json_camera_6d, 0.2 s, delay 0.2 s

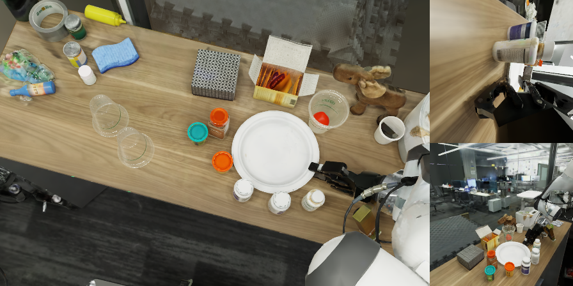R 248 69 1077, -76 -23 61, -44 -50 -74, 28. Camera 1082, 0 -30 -96
{"arm": {"position": [0.248, 0.069, 1.077], "rotation": [-0.477, 0.835, -0.275, -0.444, -0.499, -0.744], "gripper": 0.028}}

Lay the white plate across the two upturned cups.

{"arm": {"position": [0.245, 0.066, 1.086], "rotation": [-0.484, 0.835, -0.263, -0.464, -0.500, -0.731], "gripper": 0.028}}
